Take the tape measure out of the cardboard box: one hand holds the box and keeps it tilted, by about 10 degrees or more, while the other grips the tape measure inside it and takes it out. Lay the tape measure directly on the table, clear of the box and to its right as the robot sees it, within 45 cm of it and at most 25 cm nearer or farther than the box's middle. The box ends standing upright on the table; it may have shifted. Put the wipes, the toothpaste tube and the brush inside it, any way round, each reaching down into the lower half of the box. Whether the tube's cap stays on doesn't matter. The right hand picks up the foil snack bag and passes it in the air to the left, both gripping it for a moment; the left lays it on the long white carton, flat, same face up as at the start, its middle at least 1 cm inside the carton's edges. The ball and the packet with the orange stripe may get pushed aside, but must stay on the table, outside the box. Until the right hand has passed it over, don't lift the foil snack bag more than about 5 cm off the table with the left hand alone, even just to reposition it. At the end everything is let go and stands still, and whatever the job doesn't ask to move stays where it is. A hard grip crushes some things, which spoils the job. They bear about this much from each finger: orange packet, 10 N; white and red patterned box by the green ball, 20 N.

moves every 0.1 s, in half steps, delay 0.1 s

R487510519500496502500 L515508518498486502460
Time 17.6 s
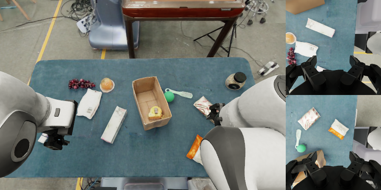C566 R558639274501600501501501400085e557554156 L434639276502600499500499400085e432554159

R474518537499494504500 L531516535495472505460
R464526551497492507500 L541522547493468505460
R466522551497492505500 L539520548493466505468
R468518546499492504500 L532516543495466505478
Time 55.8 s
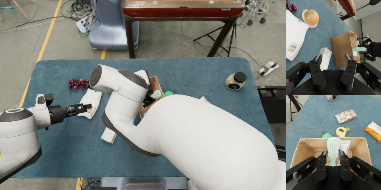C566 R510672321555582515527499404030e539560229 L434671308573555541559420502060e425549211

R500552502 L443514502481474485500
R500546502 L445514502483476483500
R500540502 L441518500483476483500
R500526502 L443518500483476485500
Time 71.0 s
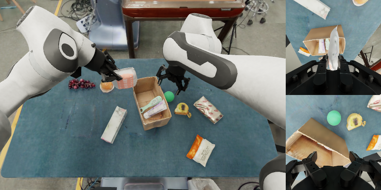C566 R529668328480591465584498446085e570566241 L477636331551586505485504599022e435550213

R557508492498472502500 L557500510488494502490
R554512494498472502500 L555500514486494502490
R552518493498474500500 L553500515486494501490
R554520492500474500500 L555498512488496500490
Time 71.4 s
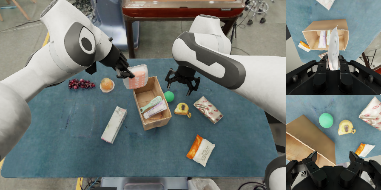C566 R541670325485591460594500465085e573567241 L489637333550586499480513597022e437552219

R550524495500472500500 L551498511490496502490
R552528493500472500500 L550500509488496502490
R550534493500472500500 L538500507490496502490
R550534493500472500500 L524500508494498501490
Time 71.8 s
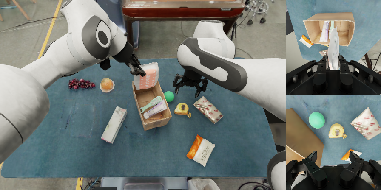C566 R552675323494590458599500485085e575568242 L500636335551586493478521595022e439554226

R550534495502472500500 L507500503
R550532495502472500500
R550534493502472500500
R550534493500472498500
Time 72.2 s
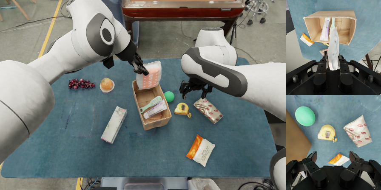C566 R562682321502591458600500506085e577569242 L502636336551586492477523595022e439555228

R548534495500472500500
R550534495500472500500
R552532495502472500500
R550532495502472500500
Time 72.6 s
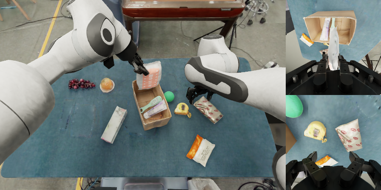C566 R573688319511590459596500527085e579570242 L502637336550586492477523595022e439555228

R548534495502472500500
R550534495500472500500
R530522497500484500500
R524518500502486500500
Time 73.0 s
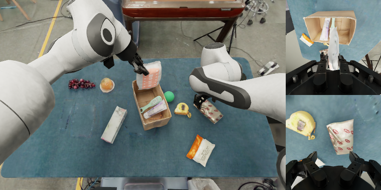C566 R583695317518590462590501545085e581571242 L502637336550586492477523595022e439555228

R524514500502482498500
R530520497502482498500
R520514498500490500500
R514510501502492500500
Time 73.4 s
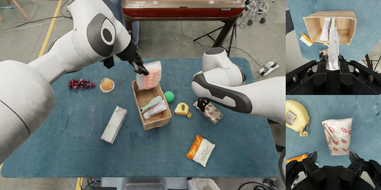C566 R587698317523590464584500554085e583571242 L502636336550586492477523595022e439555228

R514508501500492500500
R514512499500492500500
R514510501500492500500 Le511500496
R513510502502492500500 Le511500496
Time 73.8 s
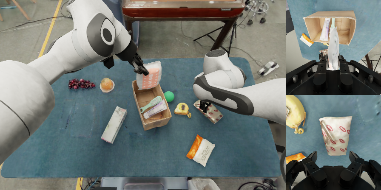C566 R590700316525590465581500559085e583571242 L501637336550586492477522595022e440555228

R512510500502492500500 L504498499
R512508500502494500500
R509504503
R503500504
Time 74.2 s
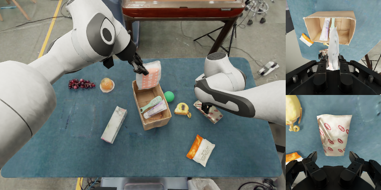C566 R592701316526591467578500562085e584572241 L501636336550586492477522595022e441555227

L504500499
hold
hold
hold
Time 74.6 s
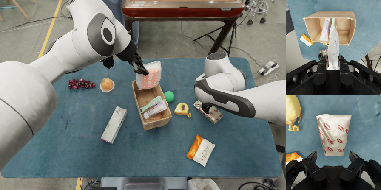C566 R593701316526591467578500562085e584571241 L501636336550586492477522595022e441555227

hold
hold
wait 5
R498526502 L494522501
R499550504 L490542502500498500490
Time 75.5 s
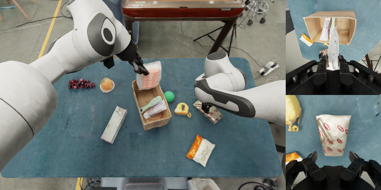C566 R593702316527591467578500562085e584572242 L502637336550586492477523595022e441555228

R497562507 L490560502
R499550506500498500500 L498558500
R498530511 L502552500
R494524509 L502552500
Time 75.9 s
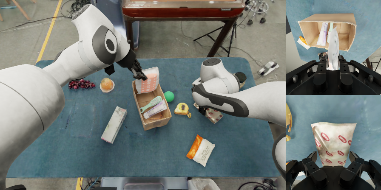C566 R592712317527591467578500563085e586578247 L500648336550586492476523594022e441557230

R488518514 L500556500
R487510517 L500556500
R492502512 L502554502
R497500505 L502554502
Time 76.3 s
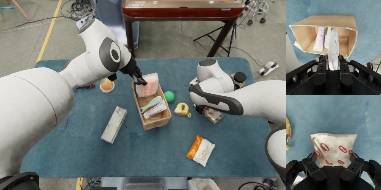C566 R590716320527591468577500563085e586581250 L500660336550586492476523594022e442559234

R500500500498502500490 L500554500
R500500500500502500490 L500554500
R500496500500500500492 L500546500
R500496498 L502542502
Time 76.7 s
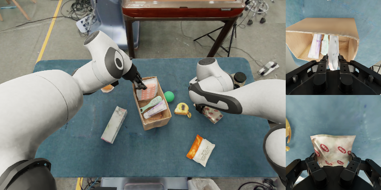C566 R590716321527591467578500563075e585582250 L500671336550586492476523594022e443562238

R500496498 L502534500
R500496498 L500530500
R495468495500504502500 L500520500
R489438494500506502500 L500512500
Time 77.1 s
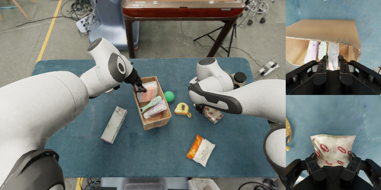C566 R590715321527591467578500563075e585581250 L500678336550586492476523594022e444564241

R491446496 L502504500
R476456492498512500500 L502500500500498500518
R463466486498524500500 L500500500500498500518
R466456490498520500500 L500500500502500500518
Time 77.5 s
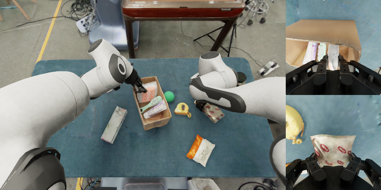C566 R586705319524591465583500556075e583575246 L500679336550586492476523594026e444564242

R462446493500520500500 L500500498500500500510
R455452488500528500500
R457456487498526500500
R451442486498528500500 L476458502
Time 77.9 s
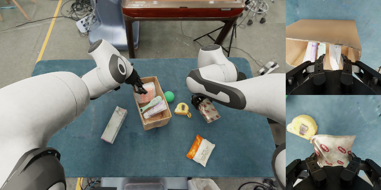C566 R578695318518591462591499541075e579571243 L500679336550586492476523594040e444564241

R440436484500536502500 L454418506
R434426483500540502500 L447406501504506501540
R434426481498538500500 L460426493507512503540
R442438484498534500500 L491474481511516504540
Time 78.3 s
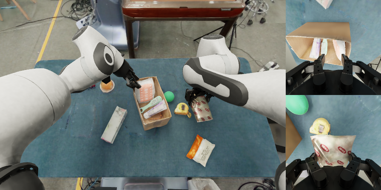C566 R566681315507591459599500515075e575565237 L492663337550586493478520596048e440559234

R449446487500530500500 L500490478515520503533
R459456489500526500500 L502496479515518503524
R461458487498524500500 L504494477517522505515
R457458489498524502500 L505492473523528504506
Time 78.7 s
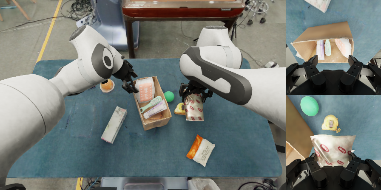C566 R556670313498591458600499494075e571560232 L492660332547588495492510599082e440556228

R470468491500516502500 L508490466525530504500
R483478495500508500500 L506492466523528504500
R495496495 L507492470523528506500
L507492470523530506500
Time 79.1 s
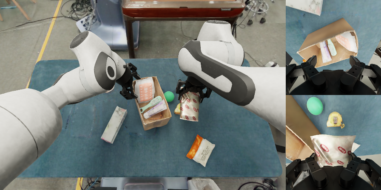C566 R551665312494591459599499484075e568558229 L494658326544590500515492599085e440552221

L508492466523530506500
L507490468523530504500
L507492470525530504500
L507492468525530504500
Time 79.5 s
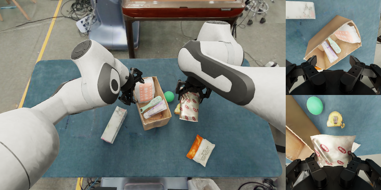C566 R551665312493591458599500483075e569558229 L495656319541591506538477590085e440550212

L508492468523528504500
L508490468523528504500
L509490470523530504500
L508490468525530504500
